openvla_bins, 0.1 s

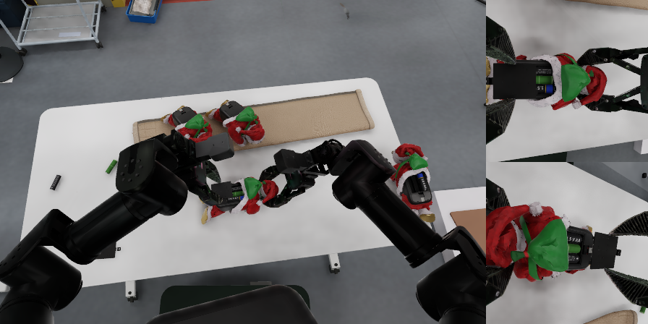R 56 92 905, -64 43 63, -21 -89 39, 48. L -65 75 835, 40 40 83, 13 87 -48, 46. Camera 922, 1 -41 -91

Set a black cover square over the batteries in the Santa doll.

128 128 128 128 128 128 14 136 128 131 128 128 128 98
